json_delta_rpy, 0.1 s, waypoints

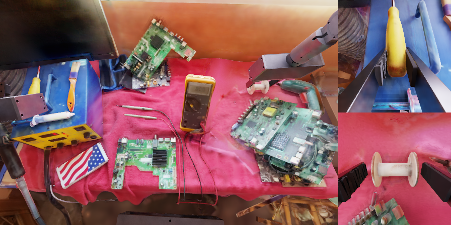R 679 -323 40, 26 3 -97, 11 -99 0, 80. L 508 389 159, 63 19 -76, 23 -97 -5, 22. Camera 294 -10 529, 46 4 -89, 4 -100 -2

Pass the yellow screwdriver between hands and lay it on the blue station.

{"right": {"position": {"x": -0.2, "y": -0.1, "z": -6.7}, "rotation": {"roll": -0.1, "pitch": 0.1, "yaw": -0.4}, "grip": 0.82}, "left": {"position": {"x": 0.1, "y": 0.2, "z": -2.4}, "rotation": {"roll": 0.1, "pitch": 0.1, "yaw": 0.0}, "grip": 0.44}}
